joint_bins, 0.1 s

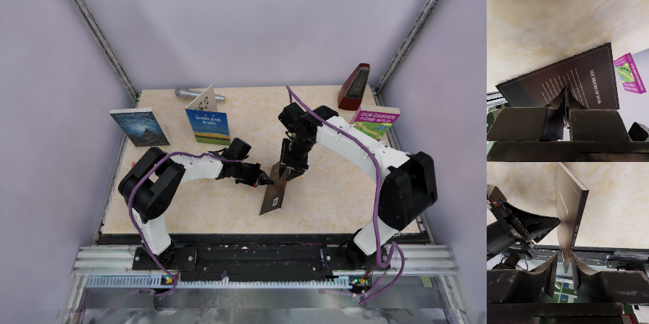R joints 34 97 83 -67 -9 46, 237 -89 149, 1 21 -98, -20 -96 -21, 26. L joints -40 107 56 -8 27 -111, 254 -43 59, 5 -64 -77, 89 -32 33, 0. Camera -108 20 863, 48 3 -87, 0 -100 -4

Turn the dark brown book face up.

128 128 128 129 128 129 71 128 128 128 128 128 128 0
